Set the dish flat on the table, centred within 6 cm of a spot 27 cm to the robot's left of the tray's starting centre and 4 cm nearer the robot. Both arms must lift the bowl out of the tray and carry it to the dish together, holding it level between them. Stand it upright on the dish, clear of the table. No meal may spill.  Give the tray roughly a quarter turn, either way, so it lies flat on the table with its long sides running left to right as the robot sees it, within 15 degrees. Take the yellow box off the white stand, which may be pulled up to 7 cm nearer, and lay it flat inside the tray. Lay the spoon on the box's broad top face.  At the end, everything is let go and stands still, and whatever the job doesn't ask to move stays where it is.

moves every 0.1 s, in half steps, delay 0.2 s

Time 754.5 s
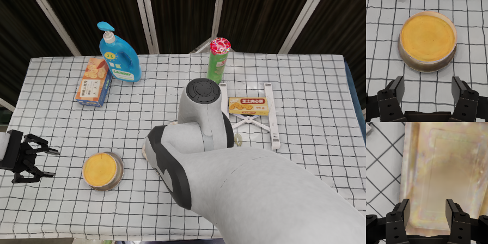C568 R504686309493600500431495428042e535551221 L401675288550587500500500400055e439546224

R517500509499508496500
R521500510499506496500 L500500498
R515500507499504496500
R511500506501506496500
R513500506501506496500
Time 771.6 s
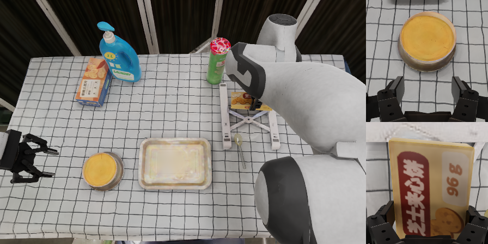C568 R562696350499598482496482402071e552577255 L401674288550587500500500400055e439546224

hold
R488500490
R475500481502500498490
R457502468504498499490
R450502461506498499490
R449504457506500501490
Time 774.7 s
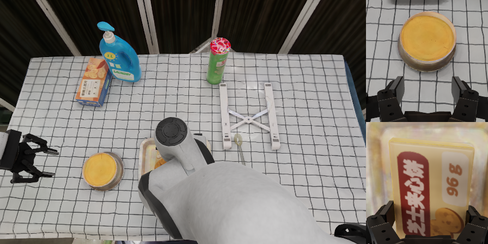C568 R494702296500600505500505400071e531555225 L401674288550587500500500400055e439546224

R492520501
R492514501
R494514501
R494514501
R494512501
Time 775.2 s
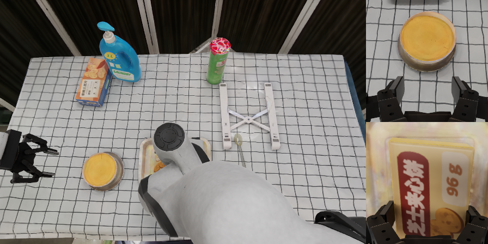C568 R493706295501600505500505400071e528557228 L401674288550587500500500400055e439546224

R496508501
R497506504
R497506504
R497506504
R497502504
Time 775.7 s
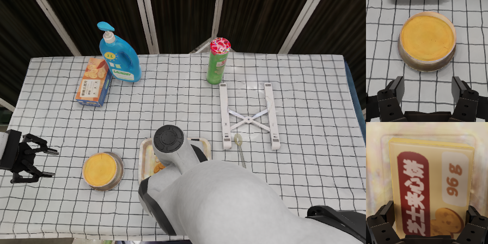C568 R492708295501600505500505400071e527558229 L401674288550587500500500400055e439546224

R497502504
R497502504
R497502504
hold
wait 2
R500502500500500500514
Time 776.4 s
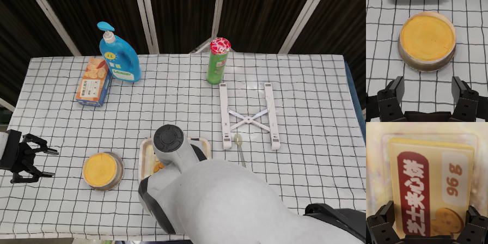C568 R492709295500600505500505400071e527559229 L401674288550587500500500400055e439546224

R500500500500500500514
R500500500500500500514
R500498500500500500507
R500480500
R500460498
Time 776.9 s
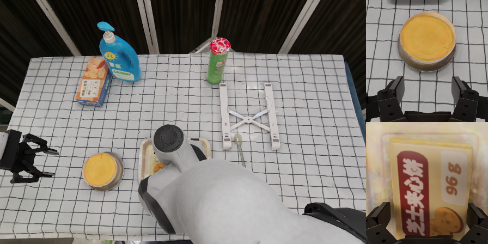C568 R492709295500600505500505400085e527558229 L401674288550587500500500400055e439546224

R503434496
R505426497
R505446497
R503468496
R503492496
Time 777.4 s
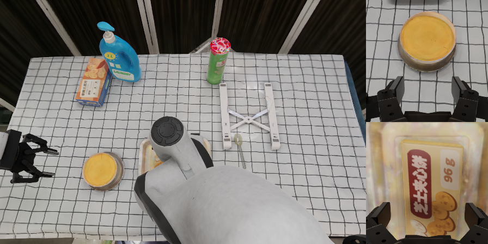C568 R492696296500600505500505400085e532553222 L401674288550587500500500400055e439546224

R504496499
R504498499
R504498499
R502498498
R502498498
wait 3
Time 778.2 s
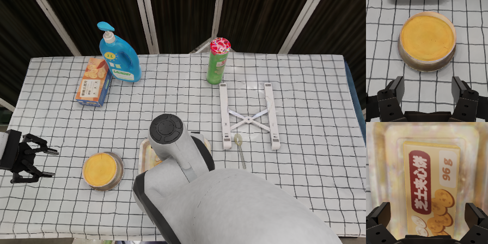C568 R492694295500600505500505400085e533552220 L401674288550587500500500400055e439546224

hold
hold
R514498500500508500460
R526496503500518500460
R544496506500526502460
R550496507500532502460
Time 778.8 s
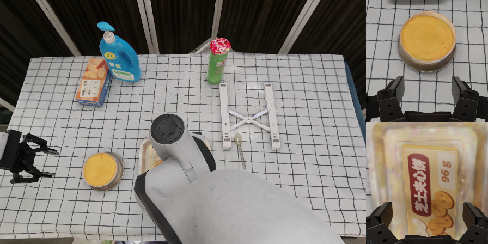C568 R494694295501600505495505400076e534551220 L401674288550587500500500400055e439546224

R554496505498534502465
R550494505500534502475
R548494504499534504485
R552496505500534502495
R552496505498534502500
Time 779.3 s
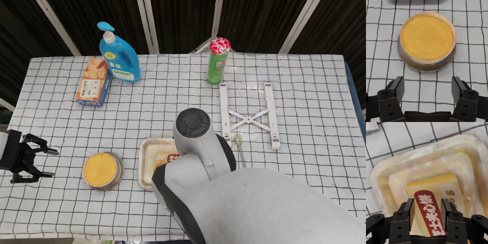C568 R507692297501600504465504407029e538549218 L401674288550587500500500400055e439546224

R550496505498534502500
R550494505500536502500
R554494507500536502500
R552496505500534502500
R552496507498534502500
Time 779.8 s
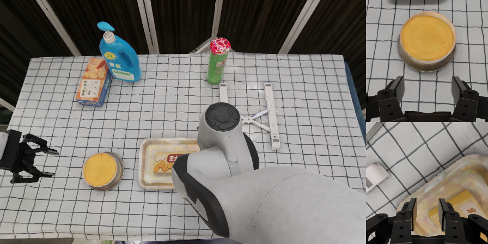C568 R522691299501600502435502424026e543548217 L401674288550587500500500400055e439546224

R550496505498534502500
R550494507500534502500
R552494507500534500500
R552494505498534500500
R528496503498518500500
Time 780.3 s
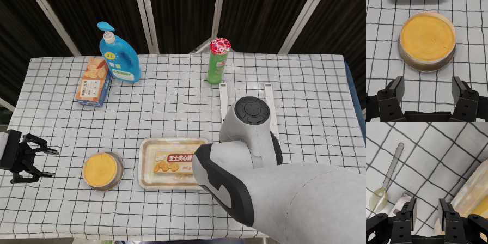C568 R536690300500600501414501450026e546547216 L401674288550587500500500400055e439546224

R524496504500516500500
R526498504500522500500
R536498504500520500500
R520498503500510502500
R510498502500508502500
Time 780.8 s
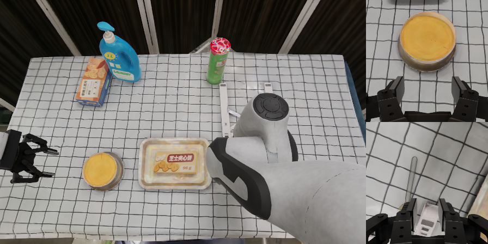C568 R545689301501600500405501470026e548547216 L401674288550587500500500400055e439546224

R512498502500512502500
R518498503500512500500
R515498505500508500500
R511498504500508500500
R514498502500510500500
